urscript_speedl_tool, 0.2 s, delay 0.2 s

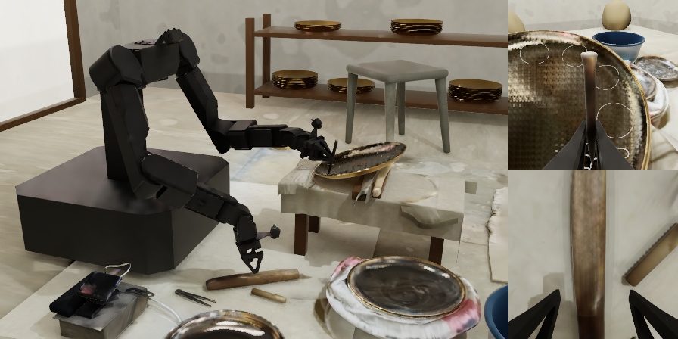R -5 889 1567, 19 98 4, 21 0 -98, 70. L 260 620 1815, 69 23 -68, -70 1 -71, 9. Camera 963, 0 34 94, 100 0 0

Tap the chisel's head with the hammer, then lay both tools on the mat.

speedl(in_tool([-0.005, 0.004, 0.066, -0.03, 0.01, 0.02]), a=5) # right
rq_move(92) # right
speedl(in_tool([0.000, 0.000, 0.000, 0.00, 0.00, 0.00]), a=5) # left
rq_move(255) # left
